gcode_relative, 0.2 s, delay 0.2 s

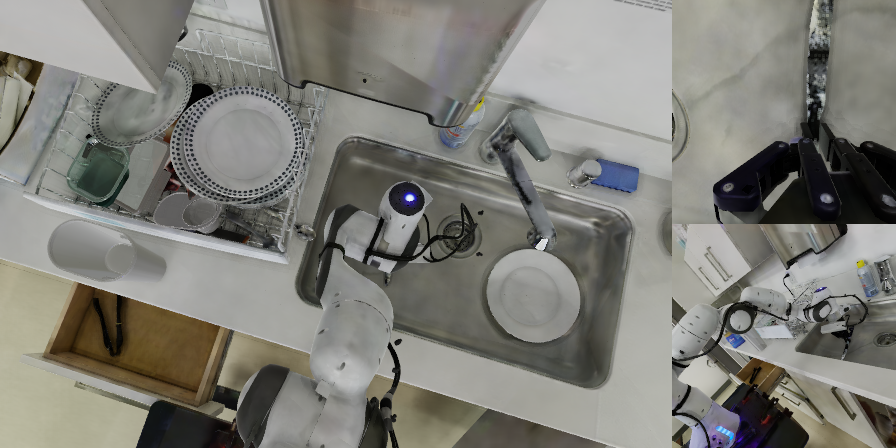R 726 -116 -130, -1 0 -100, -26 97 0, 15. Camera 465 -50 1077, 20 6 -98, 28 -96 0

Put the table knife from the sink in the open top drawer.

G91 G1 X-5.0 Y-0.2 Z38.5 A0.0 B0.0 C0.0 S0.2
